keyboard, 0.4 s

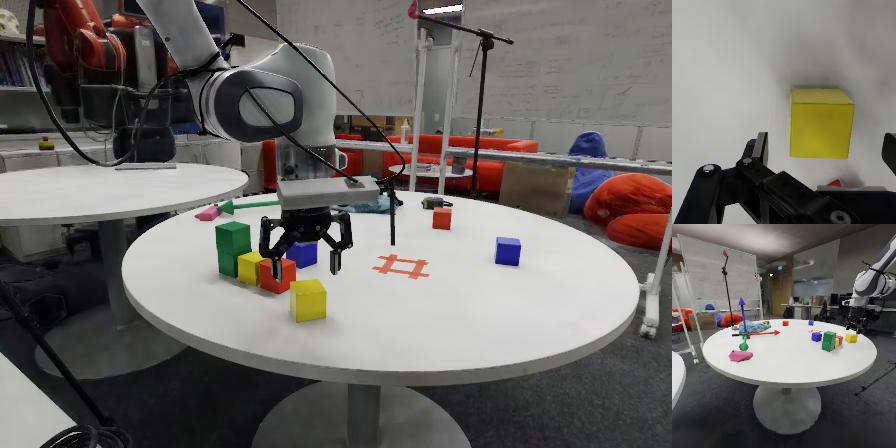R -44 269 610, 0 100 1, -95 1 -33, 89. Camera 333, 0 28 96, 100 -1 0

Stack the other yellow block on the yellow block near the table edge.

> a1 f23 s1 x40
